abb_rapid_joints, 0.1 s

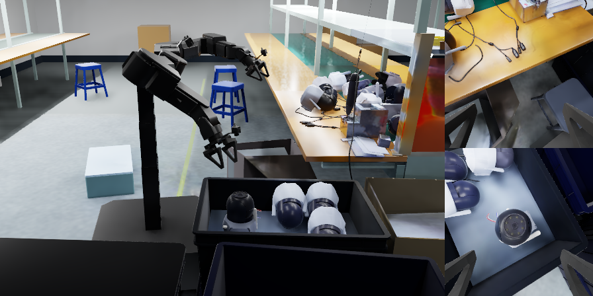R joints -61 109 100 -118 -108 -41 10, 310 -600 67, 40 -41 -82, -60 -79 11, 100. L joints 93 -48 -93 117 92 37 -42, 600 130 236, 62 -38 -69, -54 -84 -1, 99. Torso joints 121. Base. Camera 99 -2050 658, 12 93 -34, 99 -13 0
T_ROB_R: MoveAbsJ [-61.1,108.6,99.9,-117.6,-108.4,-41.4,10.2], vmax, fine, tool0;
T_ROB_R: g_MoveTo 99.8;
T_ROB_L: MoveAbsJ [93.3,-47.9,-93.1,117.3,91.8,36.8,-42.0], vmax, fine, tool0;
T_ROB_L: g_MoveTo 99.3;
Set_torso [121.2];
Set_base [0.0,0.0,0.0];

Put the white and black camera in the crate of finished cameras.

T_ROB_R: MoveAbsJ [-61.1,108.9,99.9,-117.8,-108.4,-41.2,10.2], vmax, fine, tool0;
T_ROB_R: g_MoveTo 100.0;
T_ROB_L: g_MoveTo 100.0;
